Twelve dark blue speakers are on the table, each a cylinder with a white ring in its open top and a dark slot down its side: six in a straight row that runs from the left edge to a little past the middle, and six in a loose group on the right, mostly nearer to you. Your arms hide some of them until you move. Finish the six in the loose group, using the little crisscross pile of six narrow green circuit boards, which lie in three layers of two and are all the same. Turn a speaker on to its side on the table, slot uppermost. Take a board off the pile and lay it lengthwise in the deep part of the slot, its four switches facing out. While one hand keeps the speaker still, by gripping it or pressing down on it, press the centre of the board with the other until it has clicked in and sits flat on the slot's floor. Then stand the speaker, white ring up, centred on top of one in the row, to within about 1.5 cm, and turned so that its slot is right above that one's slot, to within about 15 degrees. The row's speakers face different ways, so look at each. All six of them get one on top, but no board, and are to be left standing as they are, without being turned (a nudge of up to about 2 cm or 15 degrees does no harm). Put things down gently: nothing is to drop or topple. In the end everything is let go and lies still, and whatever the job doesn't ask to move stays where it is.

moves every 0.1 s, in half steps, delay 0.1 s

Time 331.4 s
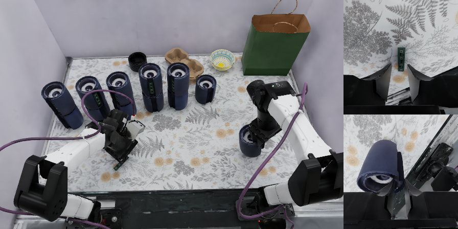C557 R569705348529596498552483416018 L444735350513596523578504438034

R461456526510450483490
R461456526510450483490
R460456528511450481490
R461456526511450481490
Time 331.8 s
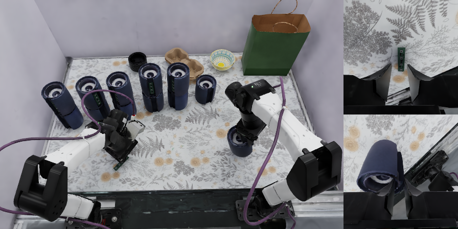C557 R561704349534594504571477433018 L444735350513596523578504438034

R463456527512450479490
R464454525512450479490
R464454525513450478490
R464452525514448476490
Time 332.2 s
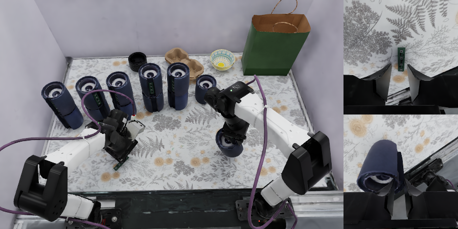C557 R551704350539591513584471454018 L444735350513596523578504438034

R464452525517448475490
R466452526517448475490
R466450526520450474490
R466448531521450473490
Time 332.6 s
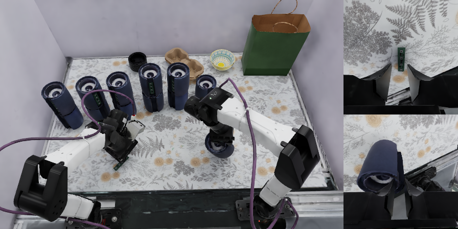C557 R541705349542587524590462481018 L444735350513596523578504438034

R465446533523450472490
R464446534526450471490
R464444534528450472490
R463442536531448472490
